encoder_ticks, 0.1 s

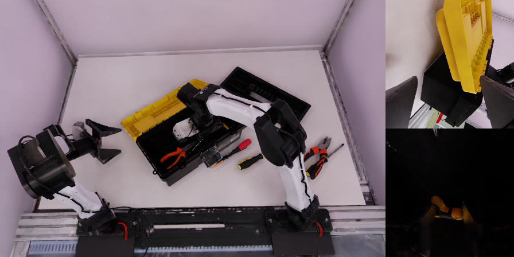R joints 45 119 94 -57 7 -78, 340 -46 68, 19 1 -98, 83 54 16, 40. L joints 33 93 35 -16 62 -31, 277 297 74, 60 -67 -43, 44 -17 88, 88. Camera -199 -9 956, 51 3 -86, -1 -100 -4
2558,3406,3118,1404,2124,1162,40,2427,3107,2452,1866,2756,1698,88

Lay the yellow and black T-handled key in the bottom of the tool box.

2558,3408,3116,1409,2123,1163,0,2427,3107,2452,1866,2756,1698,88
